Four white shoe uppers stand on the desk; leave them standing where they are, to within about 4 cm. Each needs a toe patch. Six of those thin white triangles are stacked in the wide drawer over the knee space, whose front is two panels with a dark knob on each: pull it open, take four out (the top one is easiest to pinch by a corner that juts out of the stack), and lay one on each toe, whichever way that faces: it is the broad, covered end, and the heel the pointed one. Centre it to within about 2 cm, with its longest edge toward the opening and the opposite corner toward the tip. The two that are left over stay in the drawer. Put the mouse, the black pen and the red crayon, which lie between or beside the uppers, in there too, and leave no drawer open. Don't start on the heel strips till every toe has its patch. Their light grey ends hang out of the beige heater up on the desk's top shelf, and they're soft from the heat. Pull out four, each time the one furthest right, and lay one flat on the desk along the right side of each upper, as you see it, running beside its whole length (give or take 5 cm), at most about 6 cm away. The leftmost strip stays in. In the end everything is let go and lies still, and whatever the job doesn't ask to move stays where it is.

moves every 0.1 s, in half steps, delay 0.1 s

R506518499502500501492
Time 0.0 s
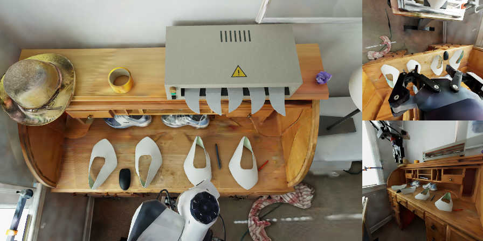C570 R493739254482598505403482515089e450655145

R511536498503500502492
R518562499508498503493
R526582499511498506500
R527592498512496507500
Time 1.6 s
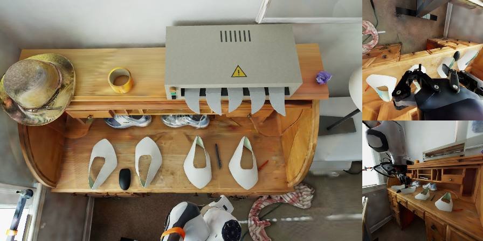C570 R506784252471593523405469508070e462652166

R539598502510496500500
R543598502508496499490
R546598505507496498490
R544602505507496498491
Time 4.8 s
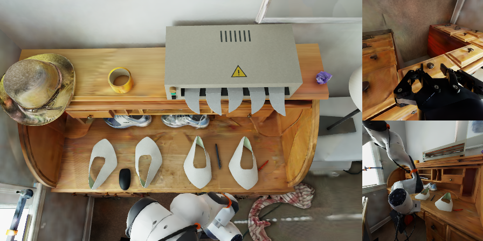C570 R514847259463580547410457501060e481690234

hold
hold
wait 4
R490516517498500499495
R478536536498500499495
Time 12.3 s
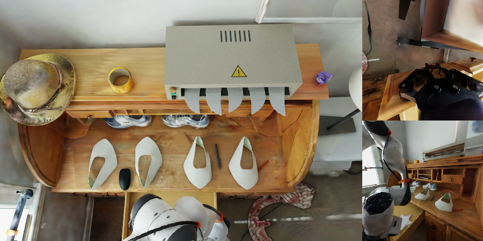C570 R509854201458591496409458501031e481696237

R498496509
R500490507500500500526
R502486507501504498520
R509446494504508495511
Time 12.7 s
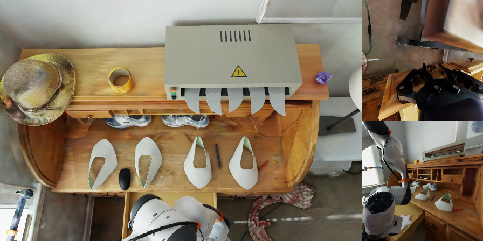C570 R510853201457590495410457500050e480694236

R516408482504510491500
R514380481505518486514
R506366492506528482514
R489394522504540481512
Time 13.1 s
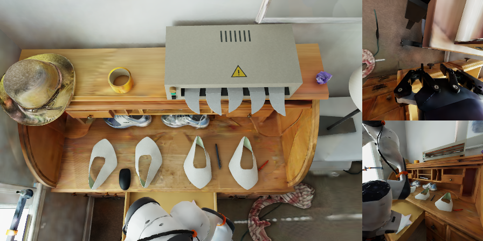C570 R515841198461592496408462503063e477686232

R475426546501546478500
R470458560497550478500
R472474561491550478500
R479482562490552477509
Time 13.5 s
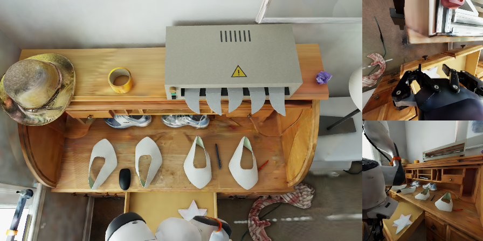C570 R513828204468595503408468523071e468671221

R487484560491554476509
R494488561490556473508
R497490560490556473500
R499496564490556473509
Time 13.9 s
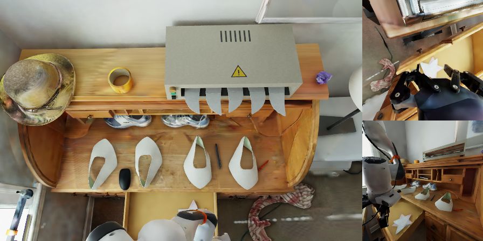C570 R510826215478597504414478547080e460666217

R501504568490556473509
R505514566489550474508
R510522557490542477500
R517524548491536478500
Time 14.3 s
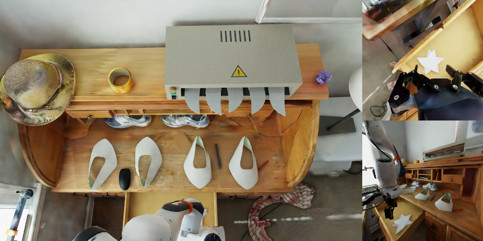C570 R507825227487599505427487567089e454665217

R524524525492524481500
R526526515490520483500
R527526510490518483500
R527526510490516483500
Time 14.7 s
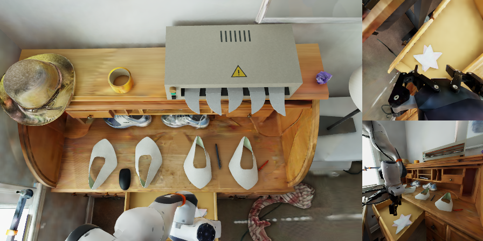C570 R507827233491599505435490575089e450666220

R524526511490514483500
R521526508489514484500
R521526506491514486500
R521526506491512486500
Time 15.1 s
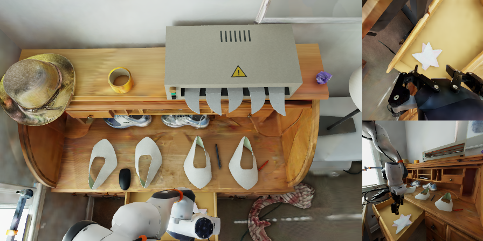C570 R507828237493600503439493579089e449668222

R522524504492512484500
R521522498494508485500
R519520494494506488500
R519518492494504488500
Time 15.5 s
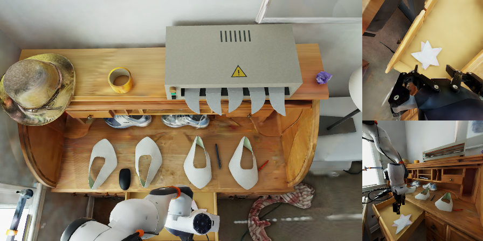C570 R507829239495600502442495581089e447670224

R518516489496504489500
R517516490496504489500
R516516489496504489500
R514516491494504491500
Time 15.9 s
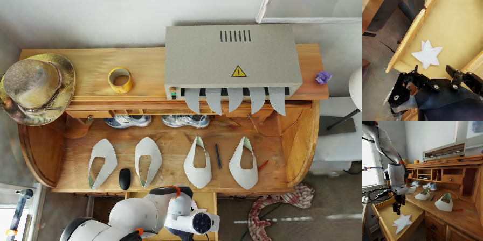C570 R508829239496600502443497582089e447671225

R510512493498502493500
R508508496
R506502499
hold
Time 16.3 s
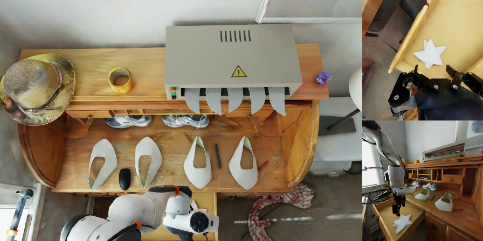C570 R510831237500600499444501583089e445674228

R500496503
R499496502
R497496500
R497496500
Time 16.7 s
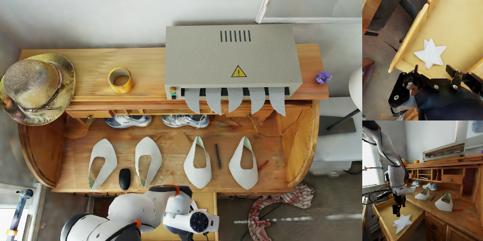C570 R510832238501600499444501583089e445674229

R497496500
R497496500
R497496500
R497496500
R497496500
R497496500
R496496499
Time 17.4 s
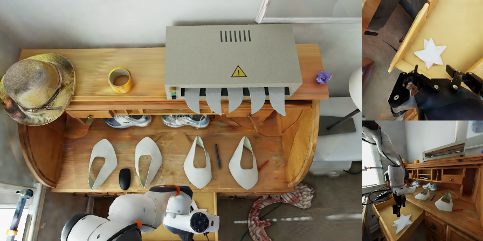C570 R510831238501600500444500583089e445674228

R496498499
R497500498
hold
hold
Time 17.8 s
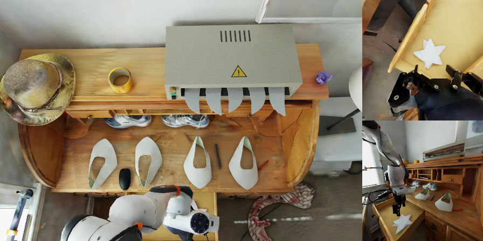C570 R510831238500600501444499583089e446673227

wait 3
R511478518499492502495
R520456537499486502495
R533426570502478504480
R535404594505474506484
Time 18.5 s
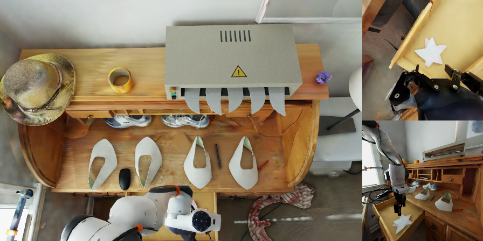C570 R513828239501600499439501579083e446671226

R524414598507466508486
R514432588505460506500
R490486553502460504500
R474532521497458500500
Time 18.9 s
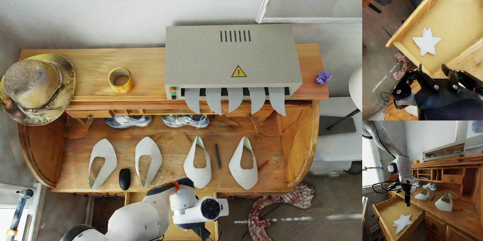C570 R518816252499600503425497566068e447666219

R464566495494460498500
R468584483495464494500
R476596479493466492500
R480602477492464491500
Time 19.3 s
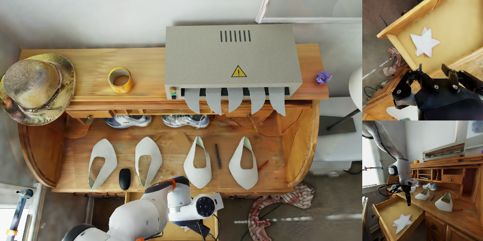C570 R511822254497600503413496549068e449668221

R486606485493460492500
R491608498495458494500
R497612510495456496500
R501610516495456496500
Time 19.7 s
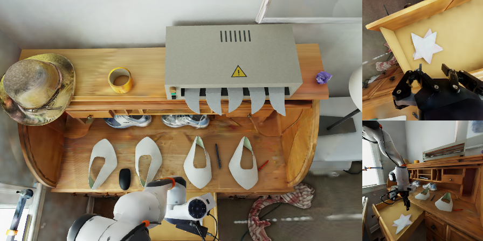C570 R507834251499600502405498530068e451674229

R505590514495468496500
R504584511494476498500
R504578508496484499500
R502574507497488498500
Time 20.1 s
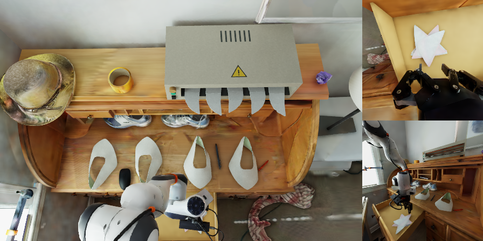C570 R507844253499600501401499513068e453683236

R502568501497490498500
R501562498497494498500
R501556498
R500552497
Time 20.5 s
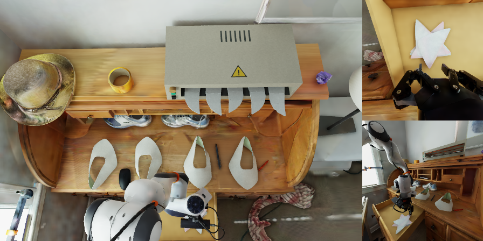C570 R507850254500600501400500508068e455688239

R501550496
R499550494
R499550494
R499546494
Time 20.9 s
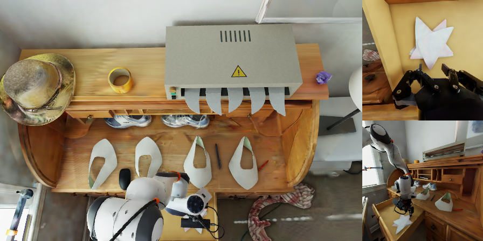C570 R507853255500600501400500507068e456690241

R499540494
R498534493
R496530495
R495528494
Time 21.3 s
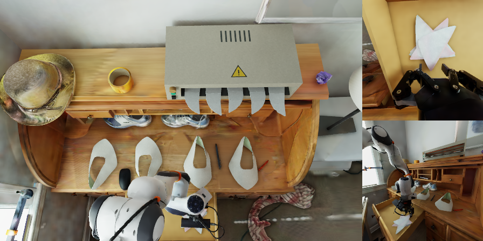C570 R507855255500600501400500507068e456693242

R498526493
R499520494
R502512497
hold
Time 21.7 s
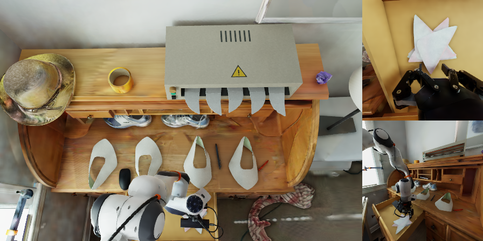C570 R507858254500600500400500508068e456695244

R500496503
R499494502
R499492502
R497494500
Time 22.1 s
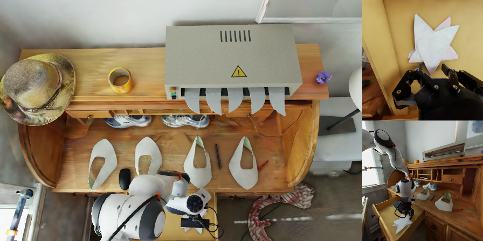C570 R507859254501600499400501508068e456696244

R497494500
R497494500
R497494500
R497494500
R497494500
R497494500500500503460
R497496498500500503460
R498496496499500502460
R496498495499500502460
